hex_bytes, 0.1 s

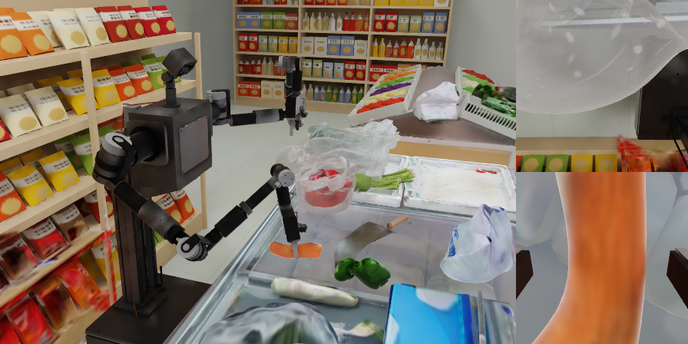R 125 833 1509, 21 98 2, 8 0 -100, 60. L 161 585 2143, -2 100 3, -36 2 -93, 82. Base. Camera 877, 0 34 94, 100 0 0

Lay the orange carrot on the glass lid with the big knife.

80580C7B57F28087FF00280080080080080080000B800800800
